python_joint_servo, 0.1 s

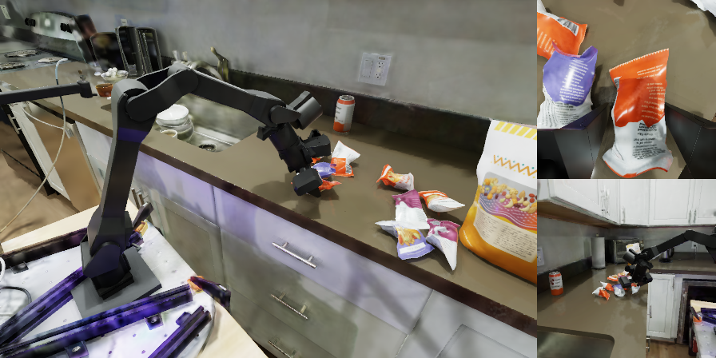R joints -12 114 87 -34 15 24, 464 -146 26, 39 -35 -85, -64 -77 2, 60. Camera -24 -485 442, 57 60 -56, 72 -69 1
arm.servo_j([-0.213, 1.997, 1.520, -0.602, 0.264, 0.413])
arm.gripper.move(0.060)

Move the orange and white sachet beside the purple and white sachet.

arm.servo_j([-0.208, 1.976, 1.529, -0.630, 0.267, 0.421])
arm.gripper.move(0.061)
